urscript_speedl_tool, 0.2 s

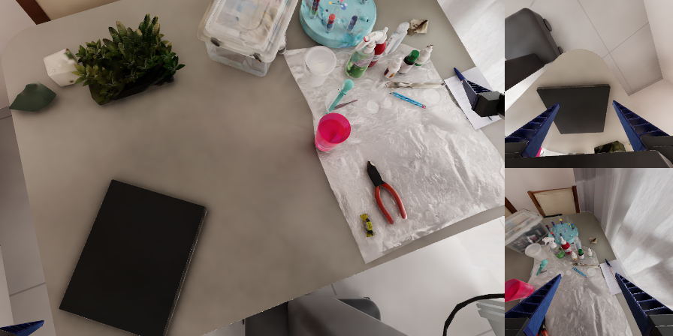R 417 508 291, -13 58 80, 99 1 15, 103. L -309 618 -130, 5 99 15, -96 0 29, 103. Camera 708, 0 97 26, 100 0 0

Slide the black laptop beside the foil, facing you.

speedl(in_tool([0.000, 0.000, 0.000, 0.00, 0.00, 0.00]), a=5) # right
rq_move(0) # right
speedl(in_tool([-0.005, -0.005, 0.007, 0.01, -0.01, -0.01]), a=5) # left
rq_move(0) # left
